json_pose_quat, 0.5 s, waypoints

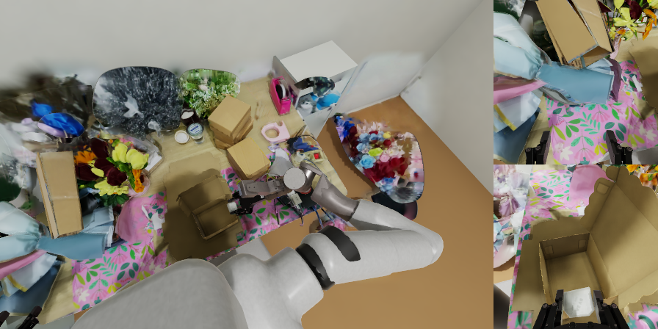R 250 -155 118, 26 79 -55, 95 -31 0, 37. L 261 426 255, 74 -35 -58, -40 -91 3, 70. Camera 73 -107 861, 36 -22 -91, -53 -85 0
{"right": {"position": [0.250, -0.155, 0.118], "rotation": [0.278, -0.714, -0.517, -0.383], "gripper": 0.037}, "left": {"position": [0.261, 0.426, 0.255], "rotation": [0.107, 0.870, -0.177, 0.448], "gripper": 0.070}}

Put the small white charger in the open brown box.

{"right": {"position": [0.265, -0.101, 0.111], "rotation": [0.239, -0.720, -0.580, -0.296], "gripper": 0.027}}
